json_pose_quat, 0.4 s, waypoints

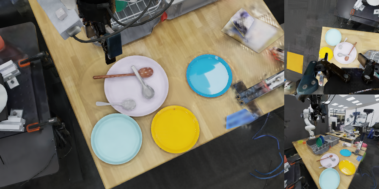R 423 -90 465, -12 -26 -96, -32 92 -21, 88. Camera 440 -396 1073, 7 28 -96, 97 -25 0
{"arm": {"position": [0.423, -0.090, 0.465], "rotation": [0.079, 0.153, -0.977, 0.121], "gripper": 0.088}}

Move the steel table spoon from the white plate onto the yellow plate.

{"arm": {"position": [0.449, -0.073, 0.273], "rotation": [0.040, 0.069, -0.996, 0.033]}}
